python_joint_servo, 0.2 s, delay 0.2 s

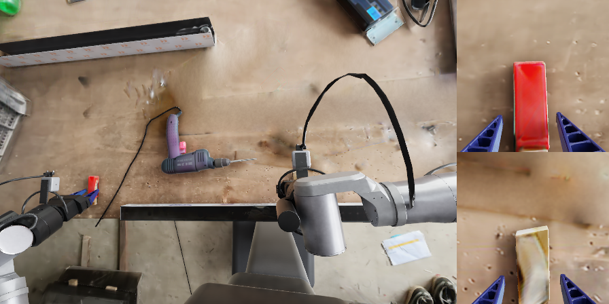R joints -77 -47 76 -130 -67 86 8, 249 -82 20, 14 1 -99, 5 -100 0, 49. L joints 39 65 37 -89 89 60 119, 212 620 23, 42 2 -90, 4 -100 0, 49. Camera 305 4 703, 6 18 -98, 1 -98 -18
right.servo_j([-1.346, -0.821, 1.325, -2.262, -1.173, 1.509, 0.140])
right.gripper.move(0.049)
left.servo_j([0.674, 1.132, 0.644, -1.559, 1.551, 1.041, 2.070])
left.gripper.move(0.049)

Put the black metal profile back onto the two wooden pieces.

right.servo_j([-1.386, -0.841, 1.274, -2.296, -1.247, 1.543, 0.153])
right.gripper.move(0.055)
left.servo_j([0.721, 1.148, 0.720, -1.596, 1.570, 1.083, 2.037])
left.gripper.move(0.055)
